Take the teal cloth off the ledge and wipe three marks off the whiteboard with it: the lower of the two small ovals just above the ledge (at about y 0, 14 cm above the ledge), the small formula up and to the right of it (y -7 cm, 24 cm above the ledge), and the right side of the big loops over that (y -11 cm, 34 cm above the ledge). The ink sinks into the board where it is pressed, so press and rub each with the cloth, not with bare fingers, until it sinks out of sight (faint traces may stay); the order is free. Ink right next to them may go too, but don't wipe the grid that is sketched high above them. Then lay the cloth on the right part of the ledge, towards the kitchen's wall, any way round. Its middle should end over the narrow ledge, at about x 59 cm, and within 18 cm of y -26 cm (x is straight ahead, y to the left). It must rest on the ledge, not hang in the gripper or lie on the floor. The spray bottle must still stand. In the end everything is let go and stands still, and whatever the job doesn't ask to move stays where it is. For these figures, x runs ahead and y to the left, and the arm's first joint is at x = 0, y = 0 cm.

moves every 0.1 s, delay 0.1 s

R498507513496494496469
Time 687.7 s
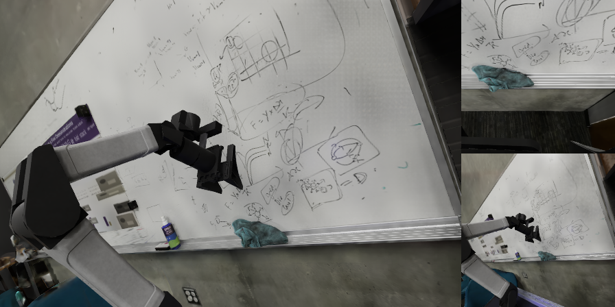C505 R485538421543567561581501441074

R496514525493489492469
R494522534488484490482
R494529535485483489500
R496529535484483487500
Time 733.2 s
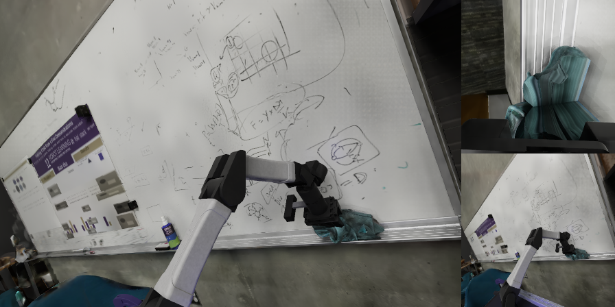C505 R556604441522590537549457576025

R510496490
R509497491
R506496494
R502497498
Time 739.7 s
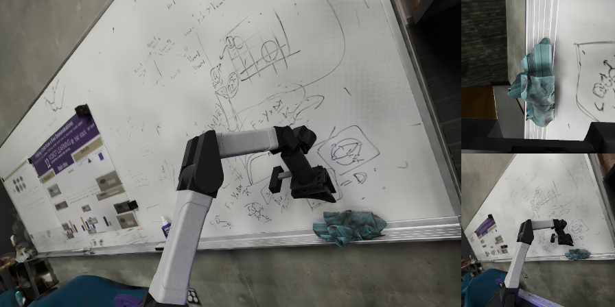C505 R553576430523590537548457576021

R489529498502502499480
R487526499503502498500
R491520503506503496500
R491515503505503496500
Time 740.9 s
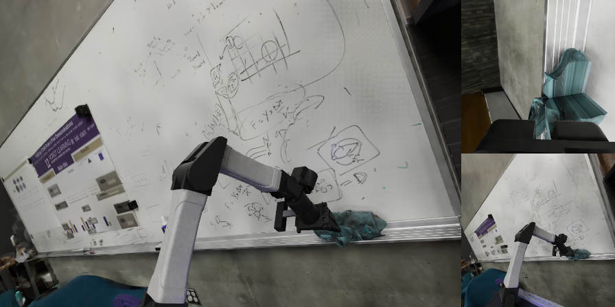C505 R547603431529586542548449571000

R512499524
R514493524
R512494522
R508500516
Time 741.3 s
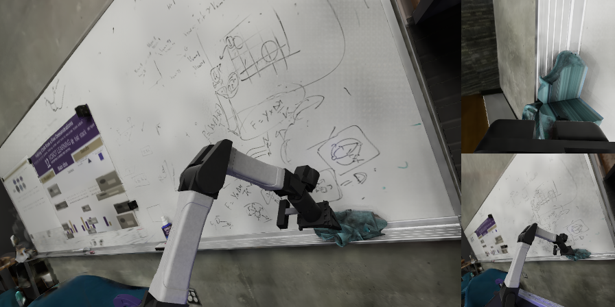C505 R550600436529585543548448571000

R507503514
R507504513
R506504513
R505504511
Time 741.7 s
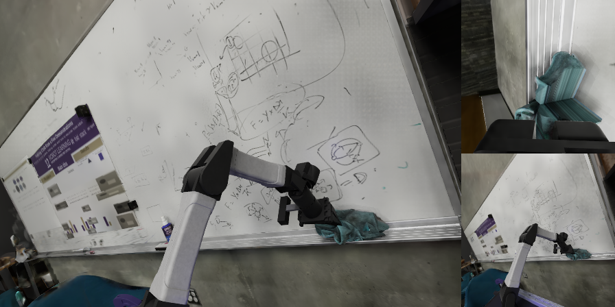C505 R552600438529585543548448571000

R503504509
R501505505
R499505502
R498504499
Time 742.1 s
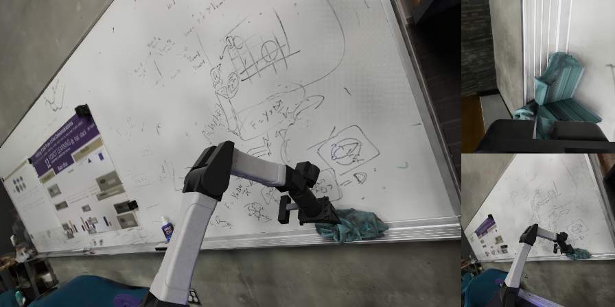C505 R552600439528585544548448571000

R498504499
R498504499
R499503500
R499502500
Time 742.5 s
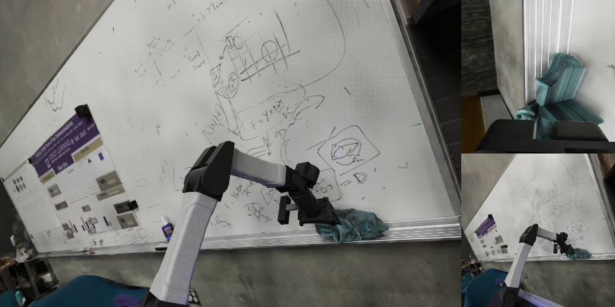C505 R552600439528585544548448570000

R499502500
R499502500
R499502500
R498502500
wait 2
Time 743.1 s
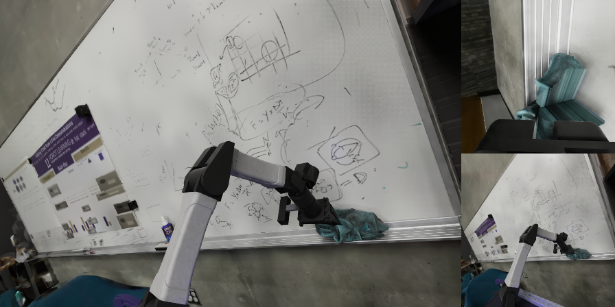C505 R551601439529586543549448570000

hold
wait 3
R499499498
R498499496
R496499493
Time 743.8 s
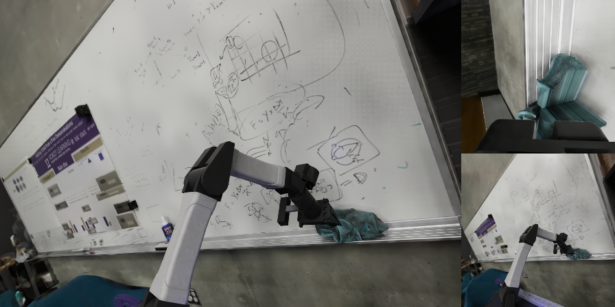C505 R550602438528586543549449570000

R496496492
R497490491
R499483491501500497500
R501475491502500496500
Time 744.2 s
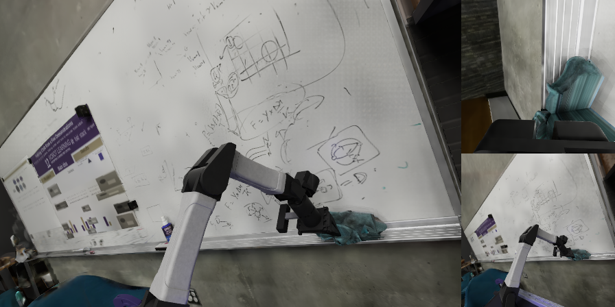C505 R547606435526588541551452571000

R501471491503500496500
R501463490502500496500
R501457490502500497500
R502446490502500497530
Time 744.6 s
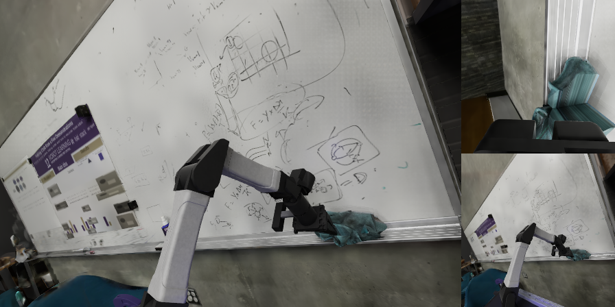C505 R544600433527587541550451571000

R503438491502500497530
R505432493502499496524
R509425497503499495500
R514437502504499493500
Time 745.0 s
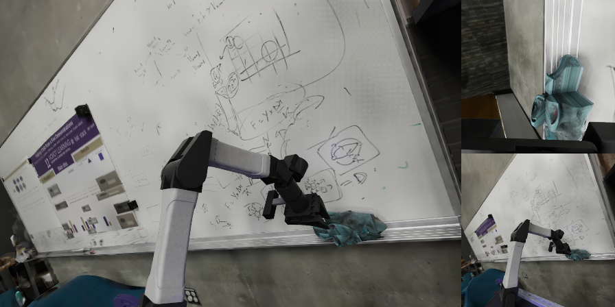C505 R541587429524589539552455572031

R515452504505499493500
R511471501503499495500
R508481498502499497500
R508482499502499496500
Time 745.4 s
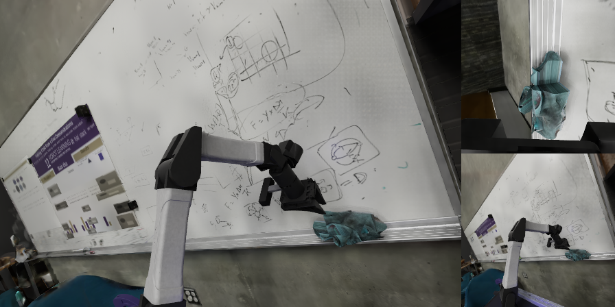C505 R543580431527587541551451571031

R508482499502499496500
R507482500502499497500
R506483501502499497500
R504487502502499497500
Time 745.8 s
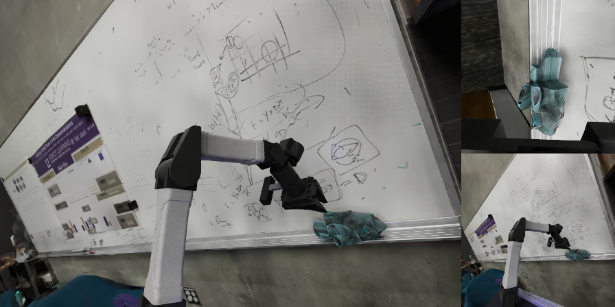C505 R545577430529586541550450571031

R501494502
hold
R499503501
R499503501
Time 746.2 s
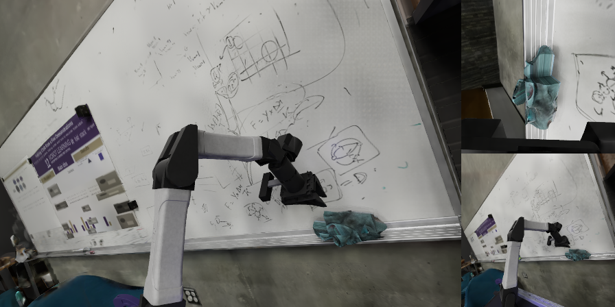C505 R545574430530585543548448570031

R499503501
R499503501
R499503501
R499503501
R499503500
R499503500
R499503500
R499503500
R499504500
R500503499
R499503499
R499503499
R504516504500499501508
R510529509501499500508
R509533509
R507546507498498504500
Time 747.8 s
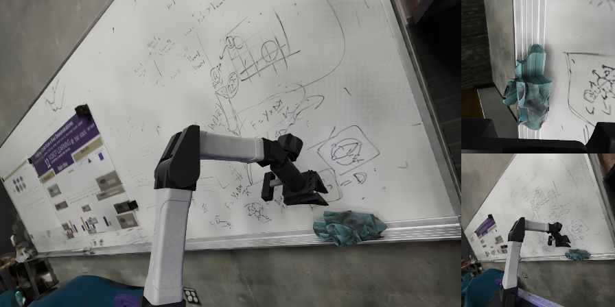C505 R548577433532583546546444569039

R509548508498497503500
R508538508499497502500
R508538507499497501500
R511533508
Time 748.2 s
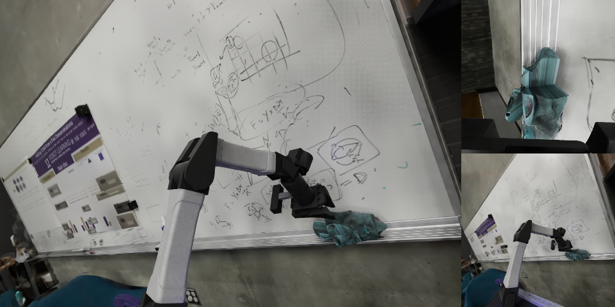C505 R550589436529584546546446570039

R510532507500497500500
R507532505
R507527504
R507516504
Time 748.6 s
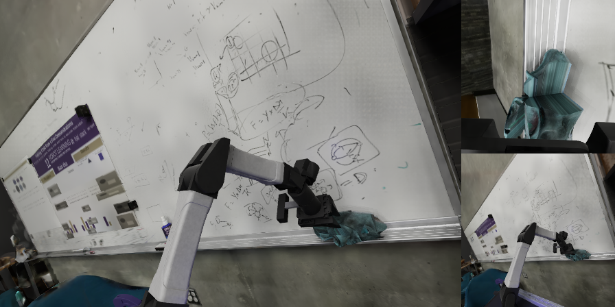C505 R552598437528584547545446571039

R507514504
R507515504
R506514503
R504515502
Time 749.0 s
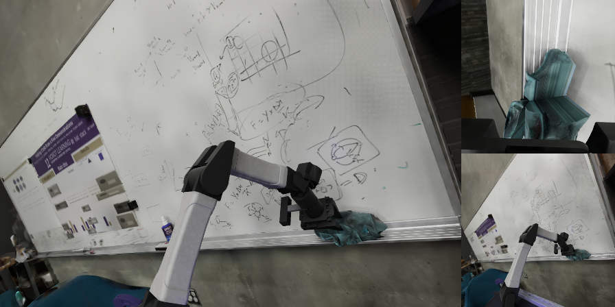C505 R553600438529583547544445571039

R503514502
R503513502
R502512501
R502512500499500501491
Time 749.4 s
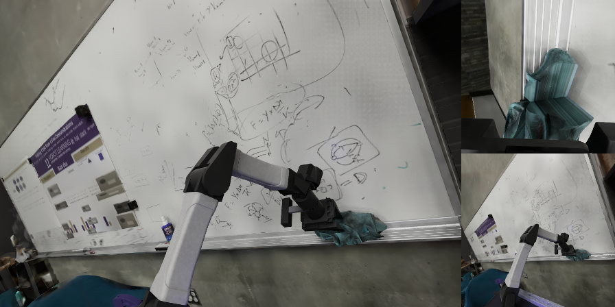C505 R553601439529583547544444571039

R502512500499500501491
R501513500
R500514499
R499512498
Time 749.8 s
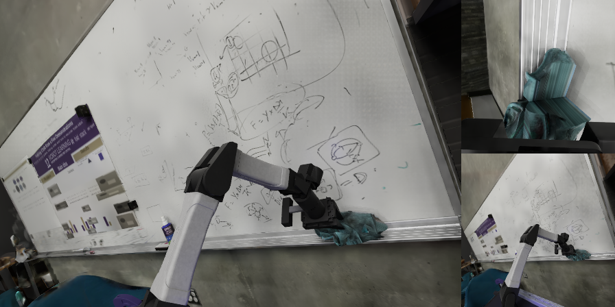C505 R554601440530583548543444570030

R498511497
R498510497
R497510497498500502471
R497509497498500502471
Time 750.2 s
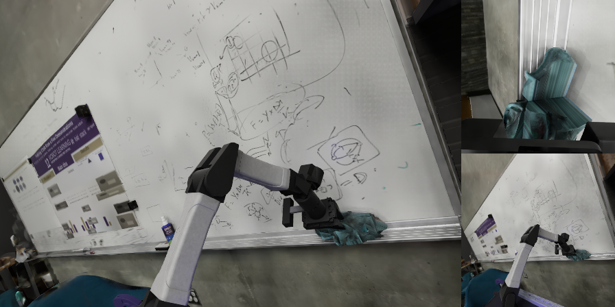C505 R555601440530582548543443570024

R497509496498500502478
R497509496499501502478
R497509496499501502478
R497507497495502504490
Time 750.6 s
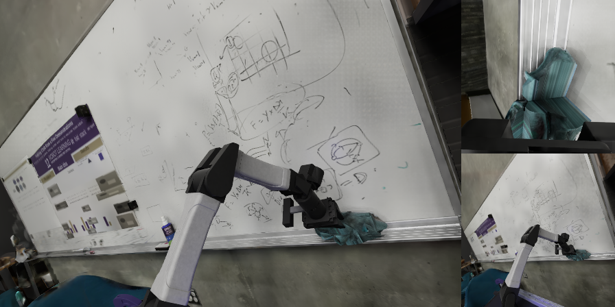C505 R555601440530582548543443571024

R498505499492504506490
R500505501489505507490
R502505501488507507490
R501506500492506504490
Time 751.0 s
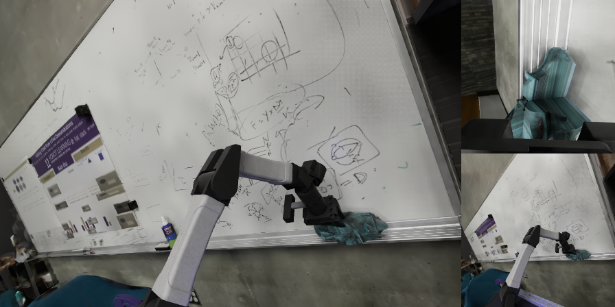C505 R556601440524588540548453574023

R499507499495505501490
R496508498497504501490
R496508498497503501490
R496508498497503501490
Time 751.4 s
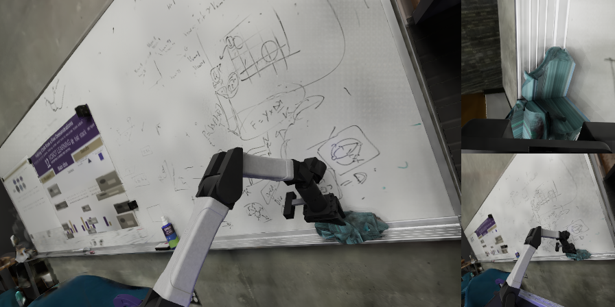C505 R556601441524589538549455574023

R496508498497503501490
R496508498497503501490
R496508498497502501490
R496508498497502501490
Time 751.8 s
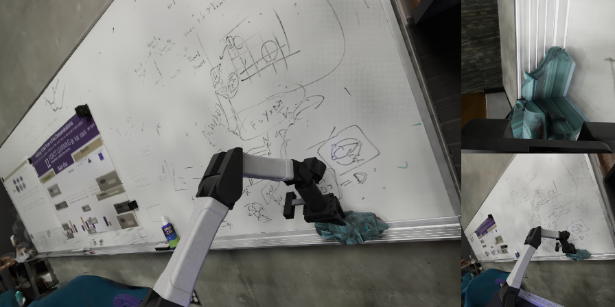C505 R557601441525589538549455574023

R496508498497502501490
R496508498497502501490
R496508498498502501490
R496508498498502501490
R501505495498503502490
R505501492498504502490
R513502488498505501490
R519503484498506500490
R526503479499505500490
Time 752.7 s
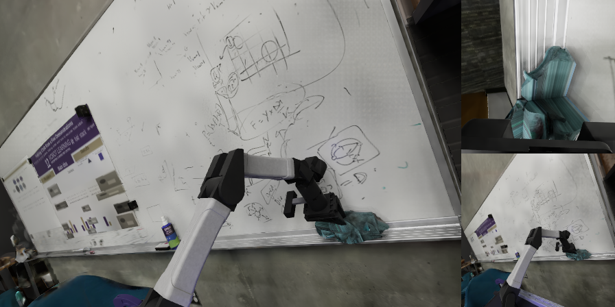C505 R558600440524590536551457575023

R530504476499505500490
R522505481499503500490
R517504485
R514503488
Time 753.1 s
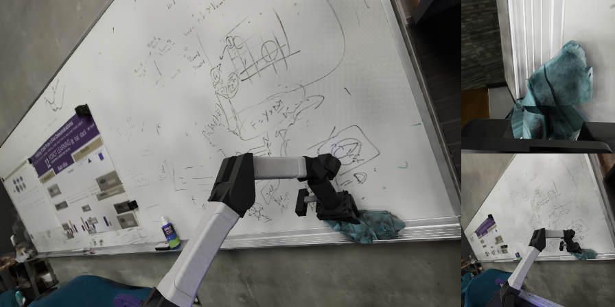C505 R566601435526590535553456573023

R515503488
R512503488
R511503488
R510503490
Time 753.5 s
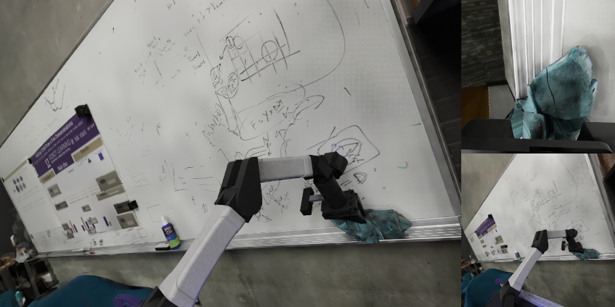C505 R570601433525590535553457573023

R510503490
R510503489499500500490
R511503489
R511503489
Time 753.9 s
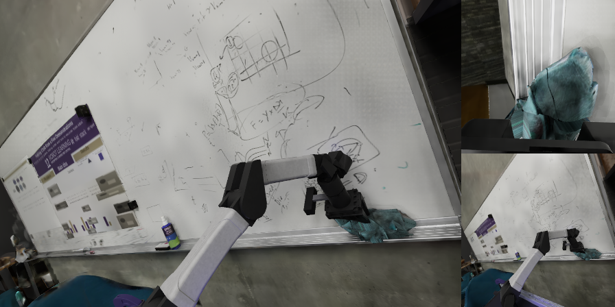C505 R572601431525590535553457573023

R508503492
R505502494
R502502495
R502502496
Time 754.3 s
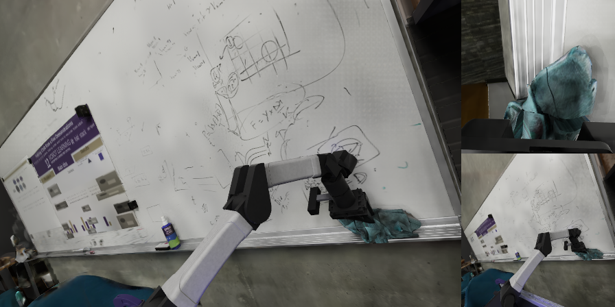C505 R574601430525590535553457573023

R502502496
R502502496
R501502496
R501502496
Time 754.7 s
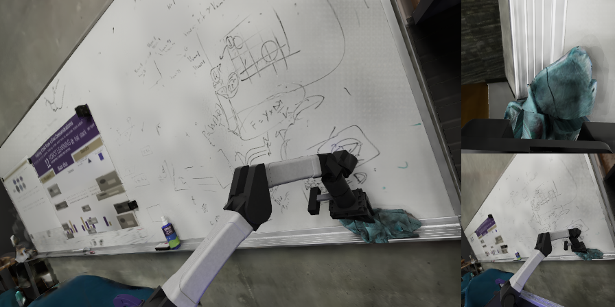C505 R574601430525590535553457573023

R501502496
R501501496500500500514
R502500497500500500513
R502497498500500500512
R504494500
R504492502
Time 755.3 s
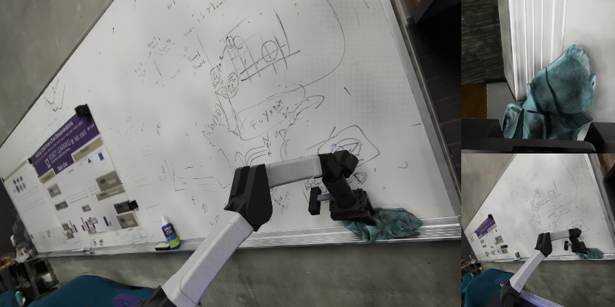C505 R574601430524590535552457574033

R506491504
R506491504
R505491503
R501491500
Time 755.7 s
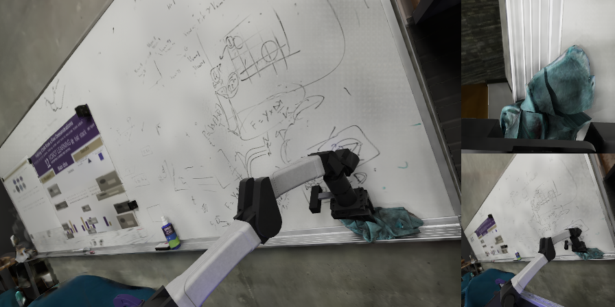C505 R575601431524590535552457574034

R498490496
R497486495
R496483494
R494477491
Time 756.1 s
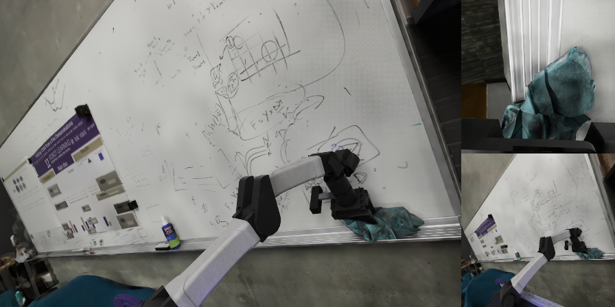C505 R575602431524590535552457574034

R495471490
R495462490
R496452490501501497500
R497432490503500495500
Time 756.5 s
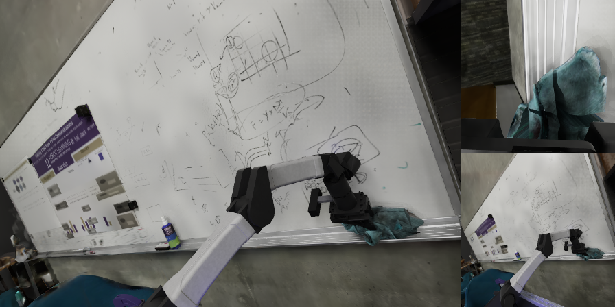C505 R571604426519593532555463575034

R496416489504500493500
R500422494505499491500
R498420492505499491500
R493422489504499493500
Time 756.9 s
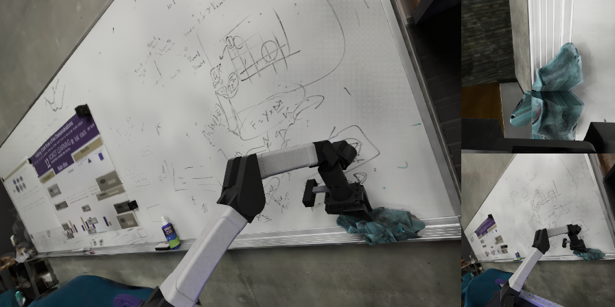C505 R570591422521592532555462574034

R493436491503499495500
R498446497504499494500
R500456502504499493500
R500460503504498494500
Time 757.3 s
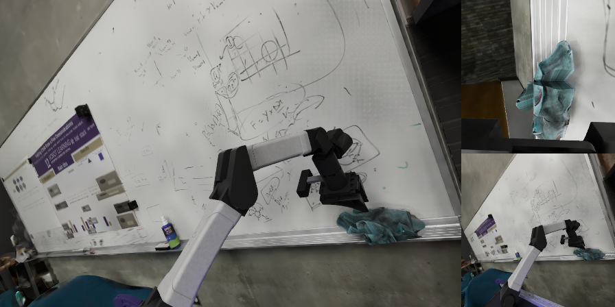C505 R568584419520593532556463574034

R500461503504498494500
R501460503504499493500
R501462503503499493500
R501467503503499494500
